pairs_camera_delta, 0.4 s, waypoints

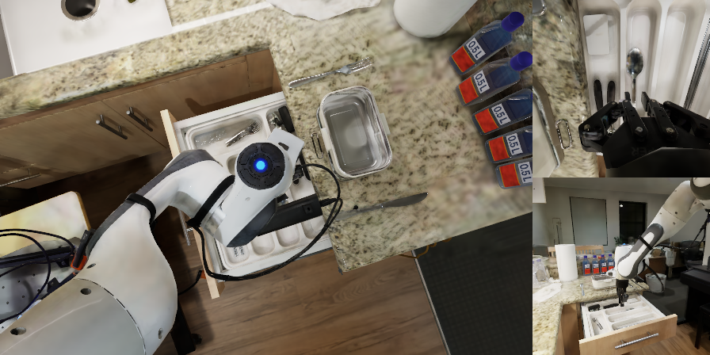R 20 12 818, 8 9 99, -95 31 5, 23. Camera 772, 1 -13 -99

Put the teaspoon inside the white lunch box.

position x=+3 y=+9 z=+49 rotation rx=-0.1 ry=+0.3 rz=-0.1 grip=+1
